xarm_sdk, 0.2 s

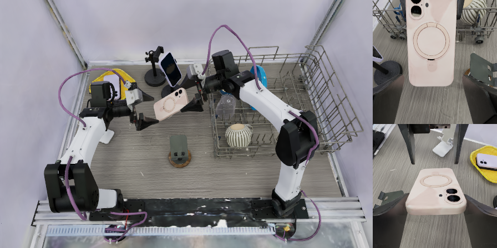R 338 55 257, -17 96 -24, 96 21 16, 76. L 318 159 224, 27 -94 -22, -96 -23 -16, 86. Camera -173 32 968, 50 1 -87, -1 -100 -1
right.set_servo_cartesian([338.2, 54.6, 257.4, 146.8, -73.5, 134.5])
right.set_gripper_position(739)
left.set_servo_cartesian([318.0, 159.5, 223.9, -143.6, -73.9, -111.7])
left.set_gripper_position(841)

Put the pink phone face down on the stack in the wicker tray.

right.set_servo_cartesian([338.2, 54.6, 257.4, 147.2, -73.5, 134.2])
right.set_gripper_position(340)
left.set_servo_cartesian([319.8, 157.0, 224.4, -143.0, -74.2, -112.6])
left.set_gripper_position(846)
